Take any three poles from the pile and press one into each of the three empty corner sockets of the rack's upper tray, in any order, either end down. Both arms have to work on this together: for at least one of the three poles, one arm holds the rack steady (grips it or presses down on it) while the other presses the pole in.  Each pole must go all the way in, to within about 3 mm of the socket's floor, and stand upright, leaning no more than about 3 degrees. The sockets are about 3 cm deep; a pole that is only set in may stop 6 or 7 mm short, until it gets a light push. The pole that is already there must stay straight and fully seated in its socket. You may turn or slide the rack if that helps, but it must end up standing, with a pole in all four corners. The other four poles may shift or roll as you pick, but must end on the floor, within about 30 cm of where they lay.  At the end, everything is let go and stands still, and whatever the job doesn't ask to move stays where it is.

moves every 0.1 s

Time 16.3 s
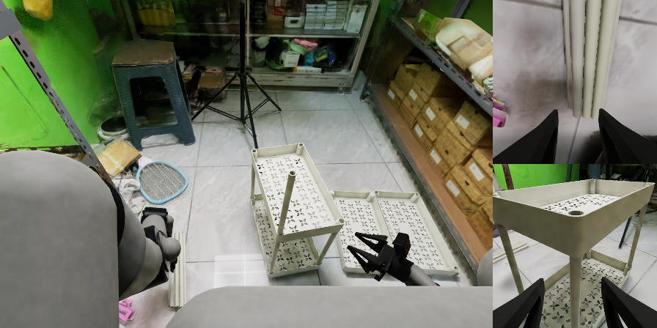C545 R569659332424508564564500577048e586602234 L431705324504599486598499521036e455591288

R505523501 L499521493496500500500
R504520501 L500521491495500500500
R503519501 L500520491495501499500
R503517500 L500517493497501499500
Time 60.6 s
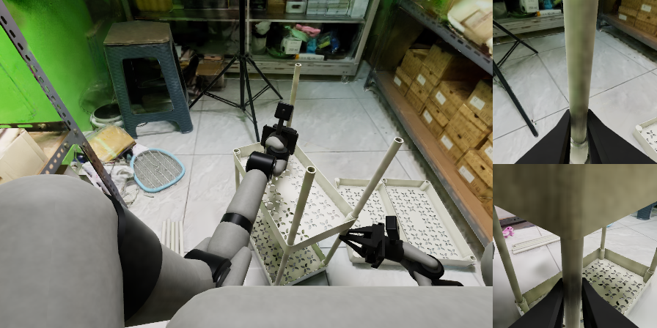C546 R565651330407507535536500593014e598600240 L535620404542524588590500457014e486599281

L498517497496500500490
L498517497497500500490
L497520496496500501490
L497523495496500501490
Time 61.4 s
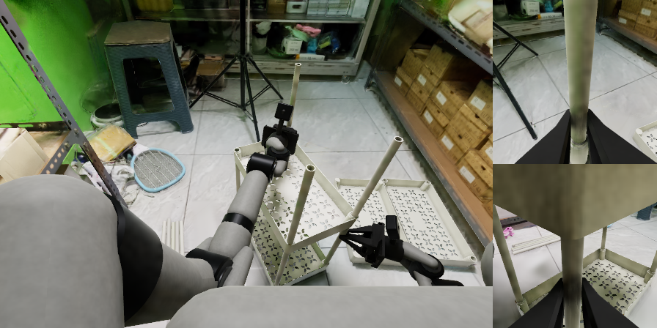C546 R565651330407507536536500593014e598600240 L535620405542522588590499457014e487599281

L495532493494500502490
L495531492493500503490
L494531492493500503490
L494531492493500503490
L494531492493500503490
L494531492493500503490
L494531492493500503490
L494531492493500503490
L496510495497500501490
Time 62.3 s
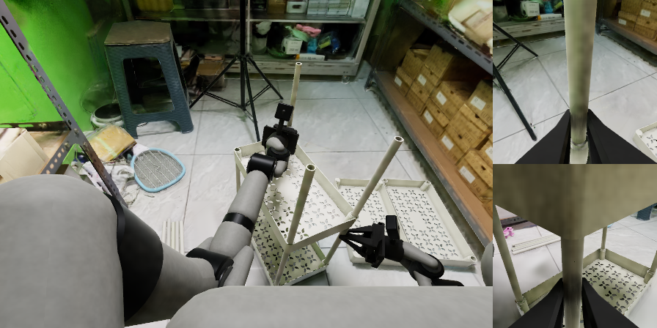C546 R565651330407507535536500593014e598600240 L536620405542522588590499457013e487599281

L499489498501500500490
L499489498502500500524
L500493499501500500524
L494487487500500500520
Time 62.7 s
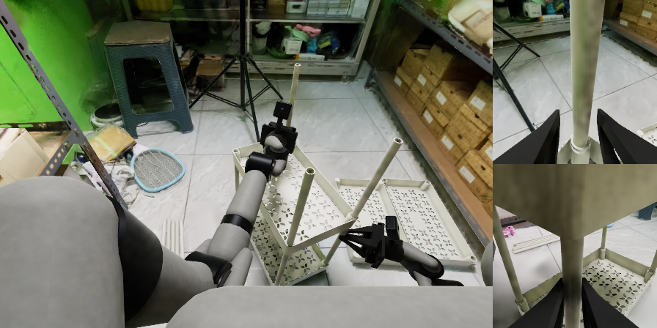C546 R565651330407508535535500594014e598600240 L534617404541522589591500458034e485600279

L488481474
L476486478500498500500
L467498487499496500500
L467500493498496500500
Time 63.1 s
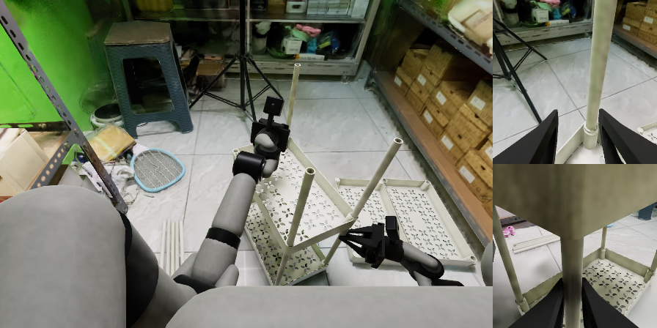C546 R565651330407508535535500594014e598600240 L526610398539520590592500460036e480605272

L464499500499496500500
L467499504499496500500
L465501506499495500500
L480500503
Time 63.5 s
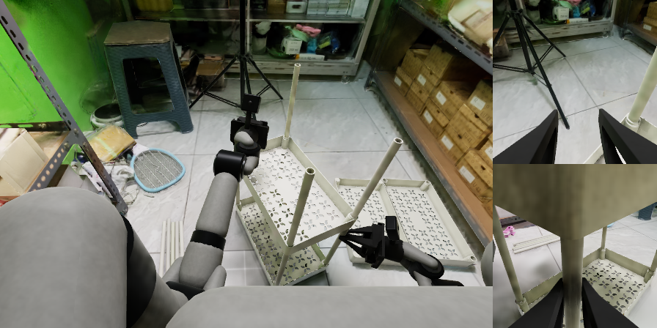C546 R565651330407508535535500594014e598600240 L509609399530521593595500469036e476606271

L480501502499498500500
L473502502498497500500
L463502503498495500500
L478503501498497500500
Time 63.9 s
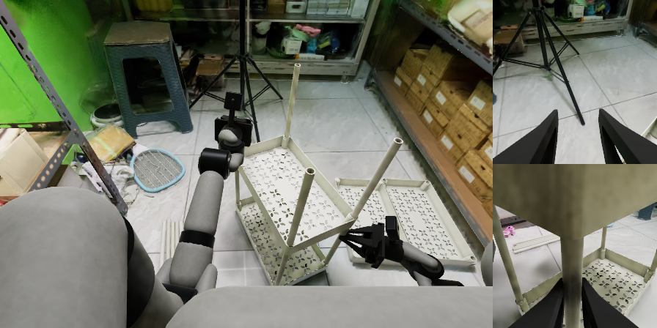C546 R565651330407508535535500594014e598600240 L497609401524523594597501475036e474606270

L481506499497498500500
L474508498496497500500
L464510499495496501500
L479508499496498500500
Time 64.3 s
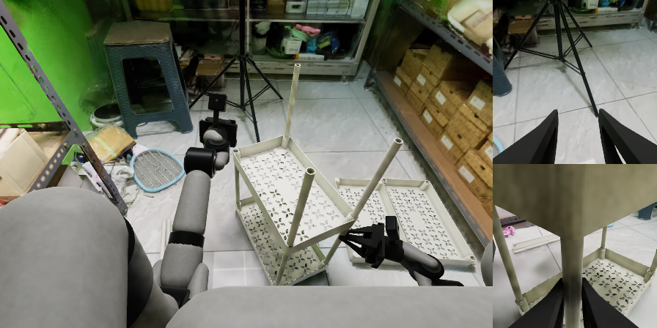C546 R565651330407508535535500594014e598600240 L486611400518528594598500481036e472606270

L483509497496498500500
L476512496495497500500
L467515495494496501500
L479513495495498500500
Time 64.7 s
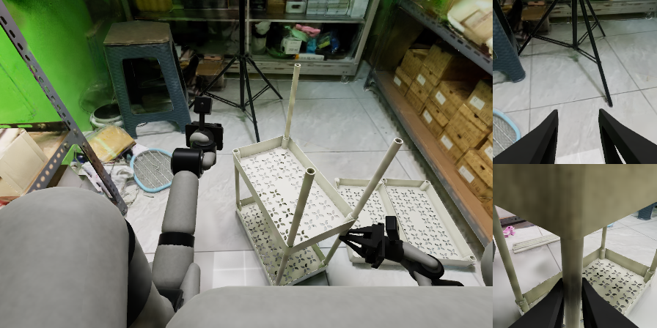C546 R565651330407508535535500594014e598600240 L475615399512534593599501487036e470606269

L483513494495498500500
L478516492493497500500
L469520491492496500500
L482514493495498500500
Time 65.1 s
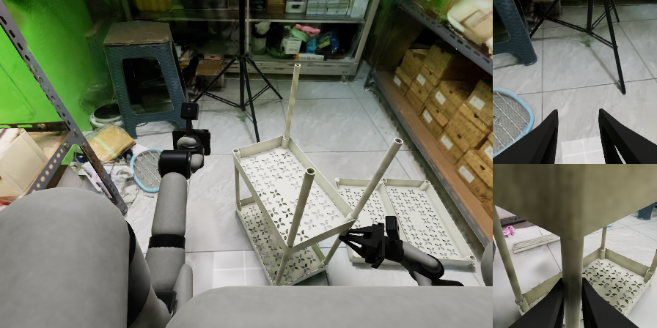C546 R565651330407508535535500594014e598600240 L465620397507541591600501493036e468606268

L486516492494499500500
L481522489492498499500
L474525487491497499500
L483517491494498500500
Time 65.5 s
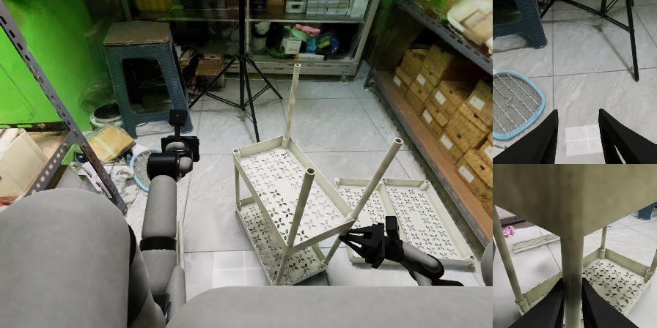C546 R565651330407508535535500594014e598600240 L456627393502549587600500497036e465606267

L488519489493499500500
L483523486491498499500
L476528483489497499500
L485520488493498499500
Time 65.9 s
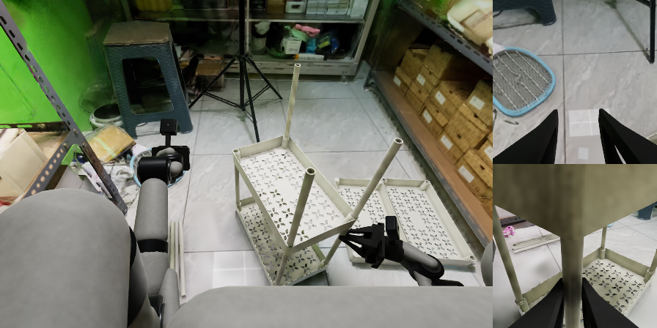C546 R565651330407508535535500594014e598600240 L448634388499558581600501501036e463606266

L490519488493499499500
L487524484491498499500
L480529480489497499500
L488520487493498499500
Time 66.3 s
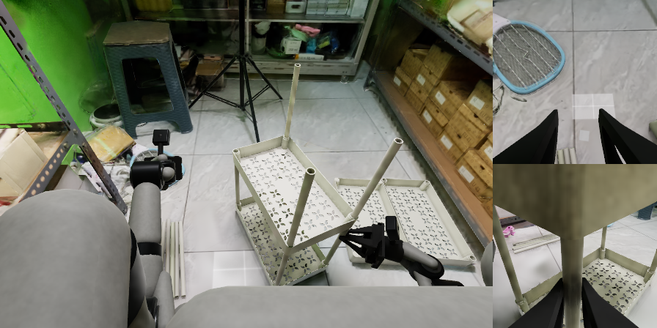C546 R565651330407508535535500594014e598600240 L442642382496567574600501505036e462606265

L491520486493499498500
L489524482491499498500
L483530477489497498500
L490521484492498499500
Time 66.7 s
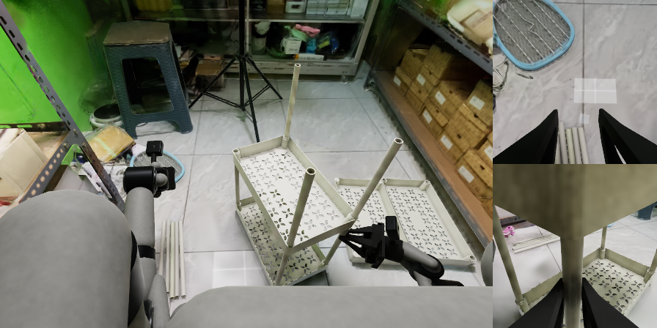C546 R565651330407508535535500594014e598600240 L436651376494575566600500509036e460606264

L494520484492499498500
L492524480491499498500
L488529475489498498500
L493519483492499498500
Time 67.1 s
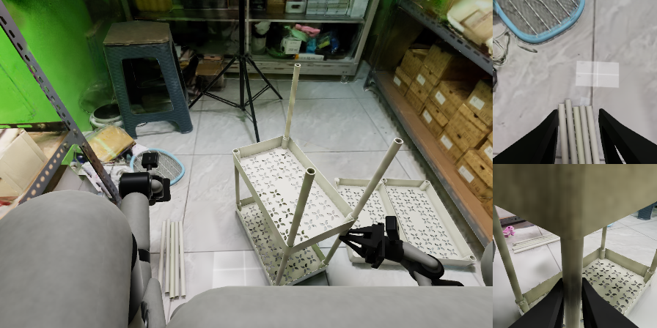C546 R565651330407508535535500594014e598600240 L432659368493582557599500511036e459606264

L496519482492499498500
L495523478490499498500
L492528473488498498500
L494519481492499498500
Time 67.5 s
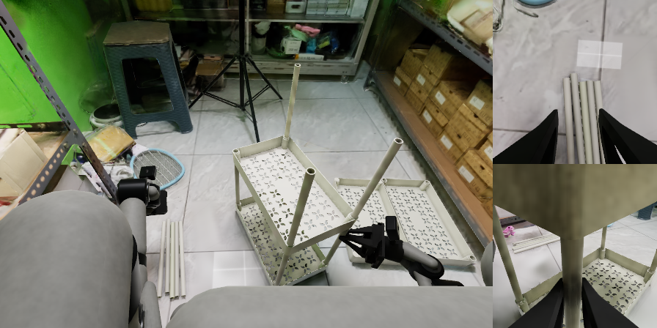C546 R565651330407508535535500594014e598600240 L430667361494588546599500514036e457606263

L496517482492499498500
L497522476489499497500
L496527470486499497500
L498516482491500498500
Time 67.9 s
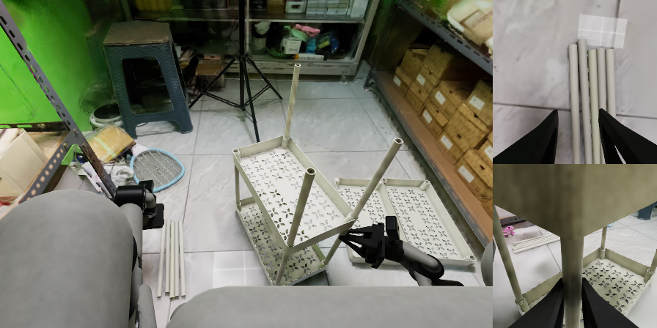C546 R565651330407508535535500594014e598600240 L428676351495594533599499516036e456605263

L500513483492500498500
L503517478489500498500
L502522472487500498500
L503522470486500497500
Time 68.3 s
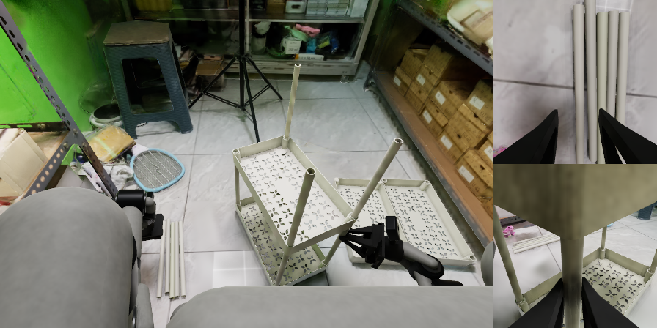C546 R565651330407508535535500594014e598600240 L428684341498599517598500517036e454604264

L504520469485500497500
L504515475488500498500
L505512476488501498500
L505512474487501497500e491493508
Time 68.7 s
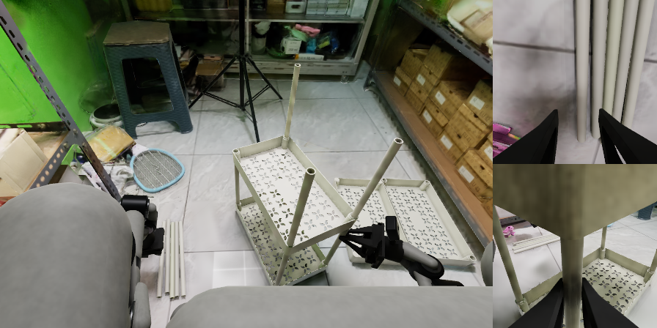C546 R565651330407508535535500594014e598600240 L430690329501600498598499517036e453603267

L504511476488500497500
L500505487493500499500
L501505491495501500500
L503508491494501499500
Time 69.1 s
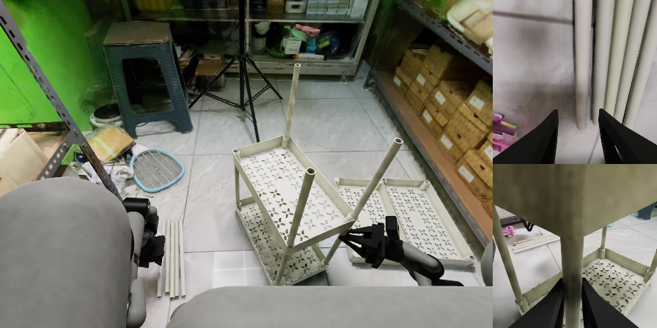C546 R565651330407508535535500594014e598600240 L431693324503599489598499517036e451601269

L502509490493500499500
L502507494495500499500
L505504500497501498500
L507505499498501498500
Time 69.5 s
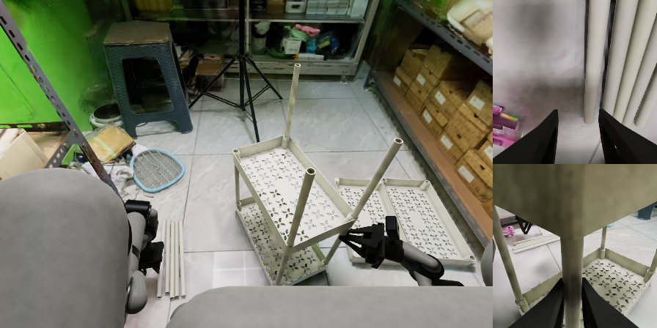C546 R565651330407508535535500594014e598600240 L430696319503598480598501518036e451597274

L505505498498500498500
L504506497497500498500e499490515
L504505498497501499500e500488517
L503500503
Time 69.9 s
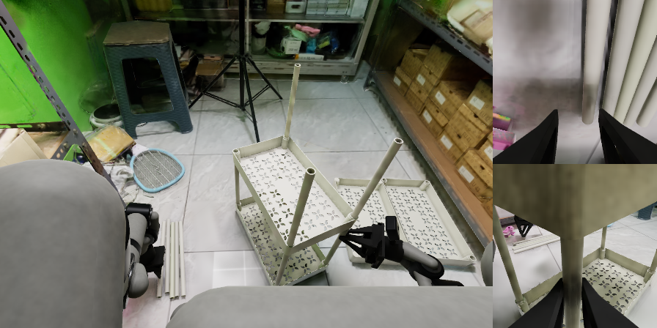C546 R565651330407508535535500594014e598600240 L431699317504597475598500518036e451594279

L502499504
L503500503
L503500502
L503500502
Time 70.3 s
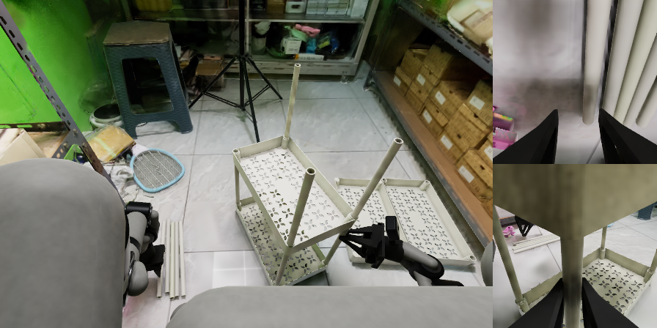C546 R565651330407508535535500594014e598600240 L430698317504597476598500518036e451594279

L503501502
hold
hold
hold
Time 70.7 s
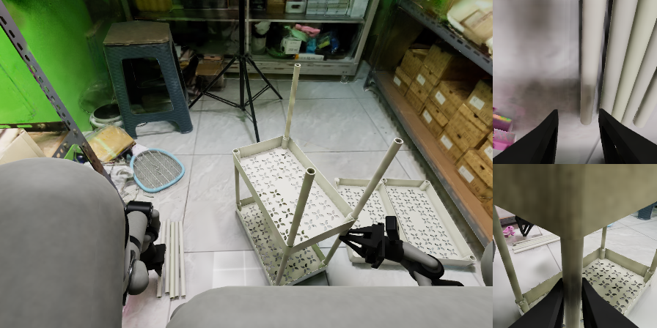C546 R565651330407508535535500594014e598600240 L431698318504597476599500517036e452593280

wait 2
L502508498
L502513496499500499500
L503513496e511493520
L505507502
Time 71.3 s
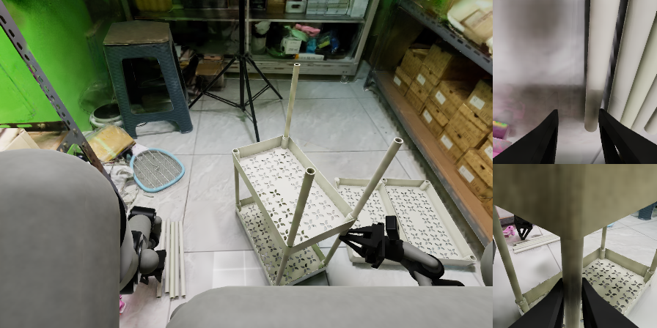C546 R565651329406508534535500594014e598600239 L431702315504597474599500516036e454591285

L504507505
L501509501
L500510499
L500510499
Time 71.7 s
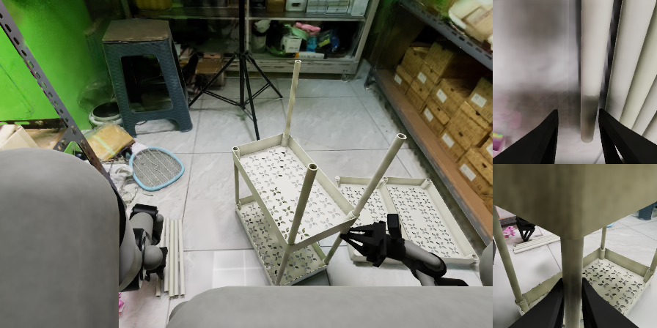C546 R561649330407507535535500594014e595599238 L428702318504597475599500515036e451591287

L501510499
L501509498
L500506497
L500503498
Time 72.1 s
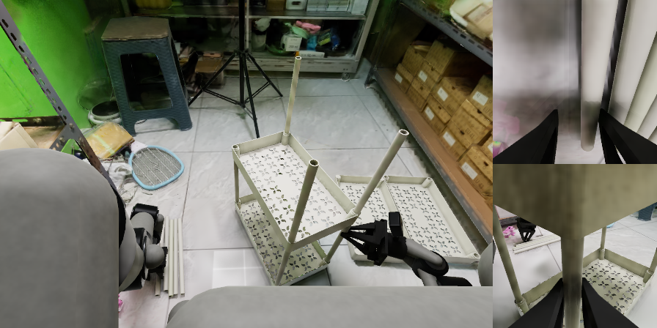C546 R565647329407507536536499593014e599599236 L431702318504597476599500515036e455591286

L501503498
L501502498
L501502498
L500502498
L499502498
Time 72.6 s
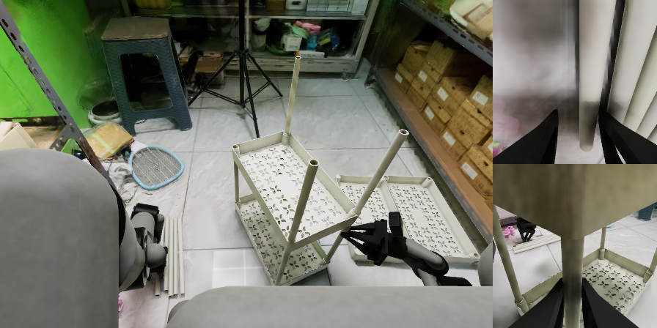C546 R565647329407507536536499593014e599599236 L431702318504597476599500515036e455591287

L499502498
L500502499
hold
hold
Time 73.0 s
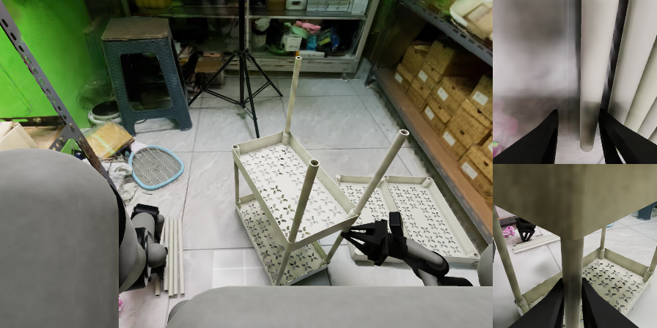C546 R565647329407507536536500593014e599599236 L431702317504597475599500516036e456591286

hold
hold
hold
hold
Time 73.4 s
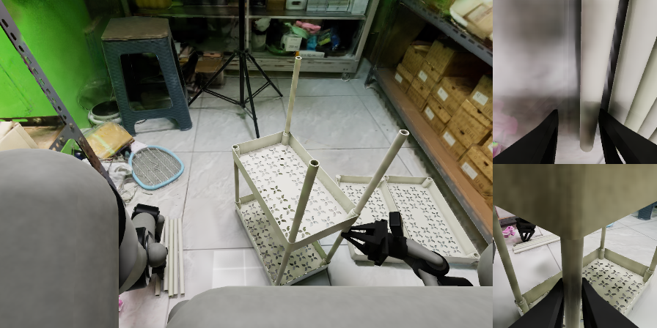C546 R565647329407507536536500593014e599599236 L431703317504597475599500516036e456591286

hold
hold
hold
L500501500500500500465
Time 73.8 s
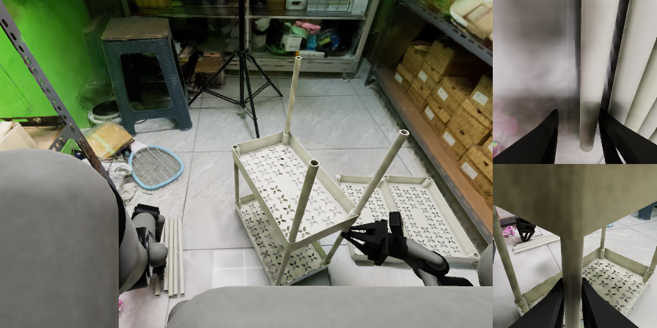C546 R565647329407508536536500593014e599599236 L431703317504597475599500516029e456591287

L500501500500500500465
L499501500500500500479
L499501500500500500488
L499501500500500500488
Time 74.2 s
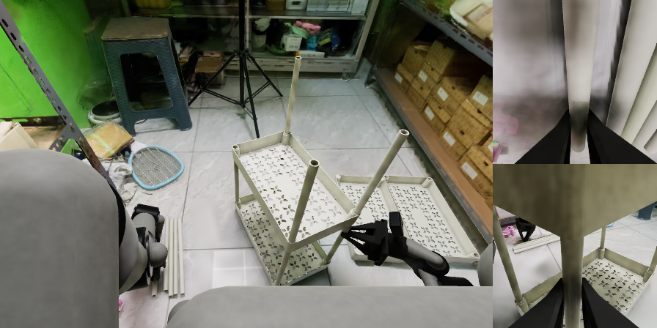C546 R565647329407508536536500593014e599599236 L431703317504597475599500516013e456592287

L500501500500500500488
hold
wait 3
L498497515504500501490
L496493529508500501490
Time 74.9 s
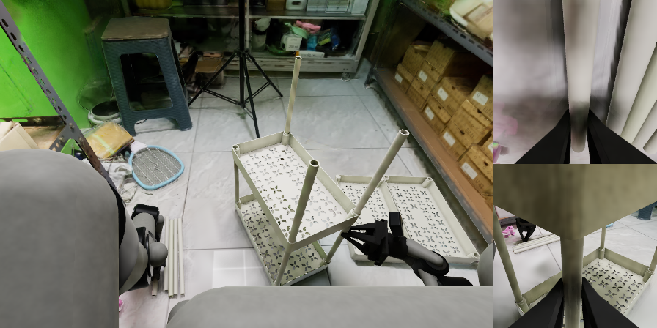C546 R565647329407508536536500593014e599599236 L431702319505597477599499516013e456592287

L496493531509500502490
L494490534510500502490
L493489535510500502490
L491488536511500503490
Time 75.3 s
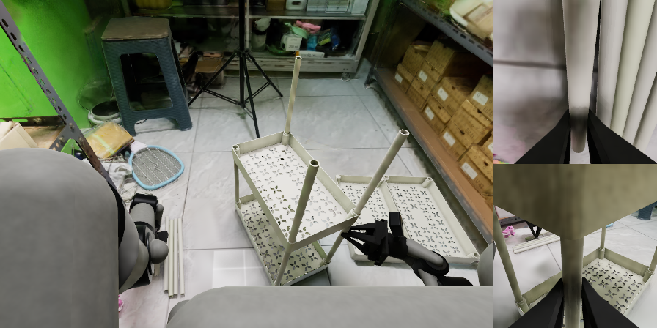C546 R565647329407508536536500593014e599599236 L429698333503600491599498516014e457592286

L493492522507500502490e500501500
L494483531511501502490
L492474539516503503490
L492468542518505504490
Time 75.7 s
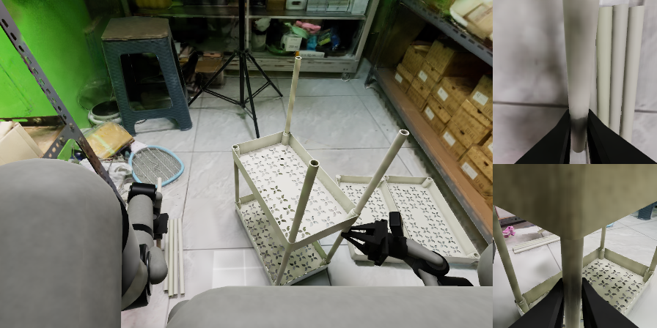C546 R565647329407508536536500593014e599599236 L428689349500599512599498513014e456596281

L492467539517505503490
L499465539517507502490
L502463541517509501490
L505461540517510501490
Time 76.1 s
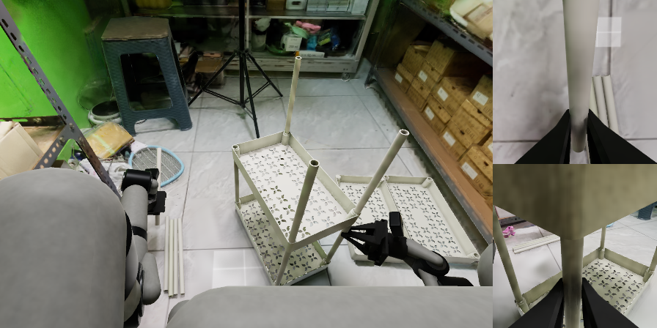C546 R565647329407508536536500593014e599599236 L428674366500593536600499502014e454599276

L506458538517510501490
L512457536517510500490
L514457534516511499490
L518457531515512498490
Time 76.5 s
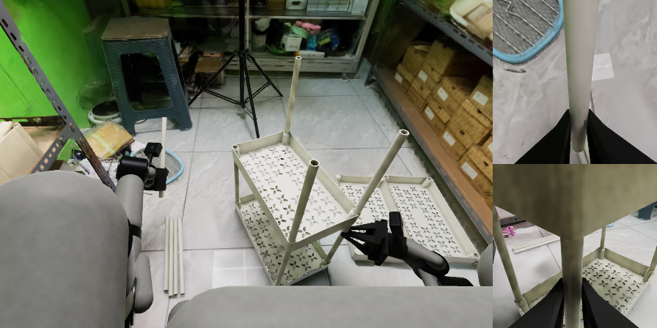C546 R565647329407508536536500593014e599599236 L433656381508582557599499488014e452599274

L520455529515512498490
L523453527516512498490
L526453524515512497490
L529454519514513496490
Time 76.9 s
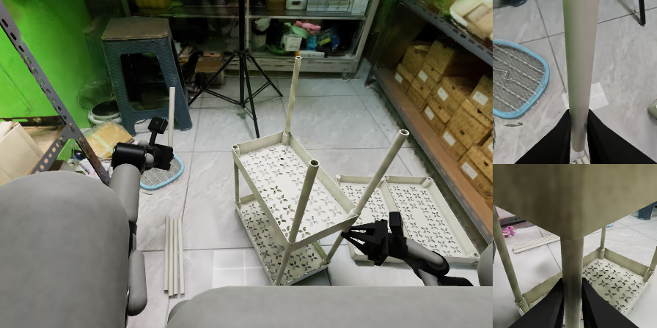C546 R565647329407508536536500593014e599599236 L442636392522567571596500471014e450599273

L530453517513514496490
L532452513513515495490
L533453510513515495490
L535453506512515495490
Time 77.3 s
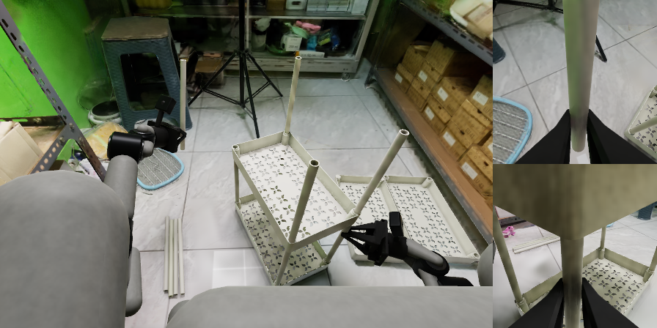C546 R565647329407508536536500593014e599599236 L455618396541551575588499452014e448598273

L535455502511515494490
L537458497510517494490
L537462492509517495490
L527475491505513497490
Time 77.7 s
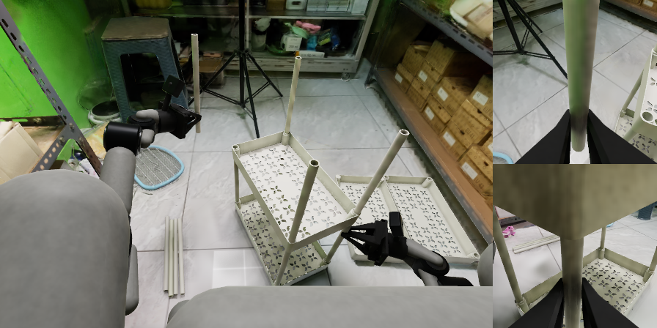C546 R565647329407508536536500593014e599599236 L469601395561537570575500434013e447598273

L519487492502509498490
L512494493501507499490
L511496494501506500490
L510496495501505500490
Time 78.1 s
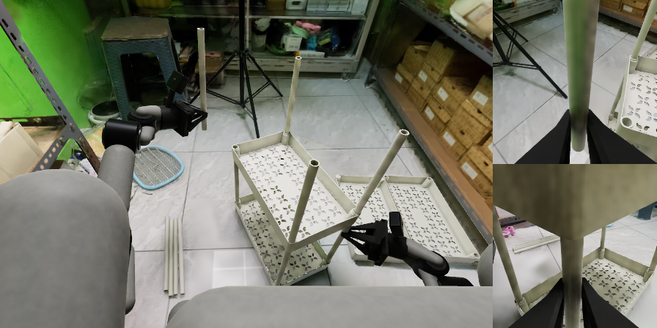C546 R565647329407508536536500593014e599599236 L474598392568535565569500428013e446597273

L509497495501504499490
L508497495501504499490
L508496496501504500490
L508498496500504500490
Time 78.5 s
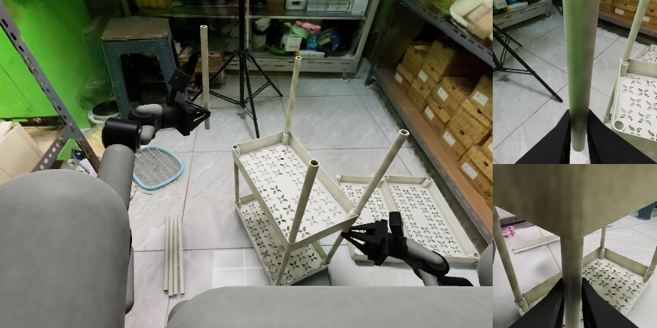C546 R565647329407508536536500593014e599599236 L476597391570533563566501425013e446597272

L507499497
L504499498
L502499499
L502499499
L502500499
L502500499
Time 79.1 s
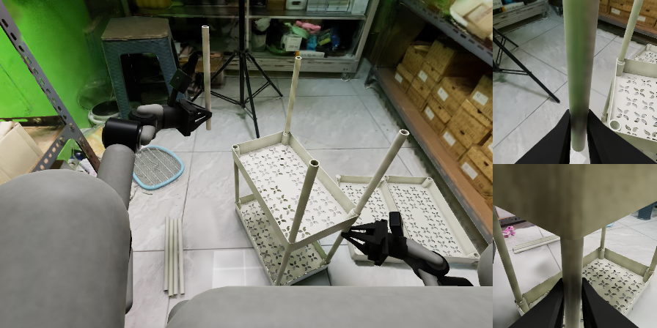C546 R565647329407508536536500593014e599599236 L477597390572534561565500424013e445597272

L502500499
hold
hold
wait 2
L514503498
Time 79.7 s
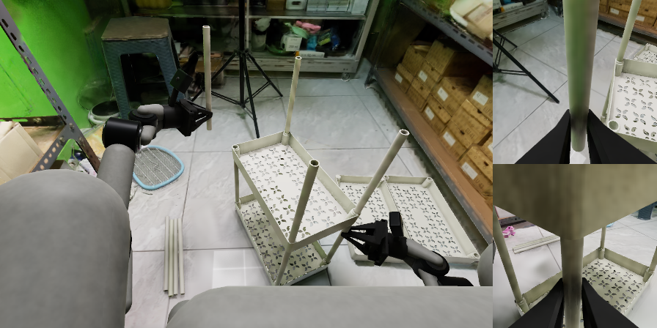C546 R565647329407508536536500593014e599599236 L478596390572533560564501423013e446597272

L528506496
L535508495499499501490
L529512496
L524509497
